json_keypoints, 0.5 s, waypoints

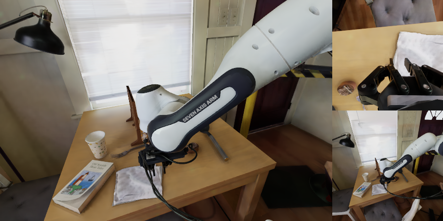R 707 83 47, 0 -1 -100, 77 63 -1, 36. Camera 469 435 536, 42 -78 -47, -89 -45 -6
{"arm": {"points": [708.0, 84.3, 167.4, 685.9, 65.1, 47.7, 729.1, 100.6, 47.1]}}

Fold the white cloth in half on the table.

{"arm": {"points": [711.7, 85.5, 137.9, 689.5, 68.0, 18.0, 733.0, 103.2, 17.9]}}
